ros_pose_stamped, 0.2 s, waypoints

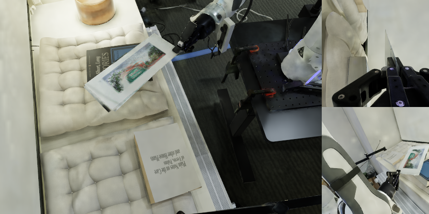R 469 -37 151, 76 65 -1, 0 1 100, 3. Camera 589 486 749, -6 -47 -88, -99 13 0
pose: {position: {x: 0.4691, y: -0.0373, z: 0.1511}, orientation: {x: 0.295, y: 0.646, z: 0.638, w: 0.297}}
gripper: {position: 0.0033}

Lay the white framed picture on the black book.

pose: {position: {x: 0.4892, y: -0.0377, z: 0.1604}, orientation: {x: 0.387, y: 0.595, z: 0.592, w: 0.383}}
gripper: {position: 0.0005}
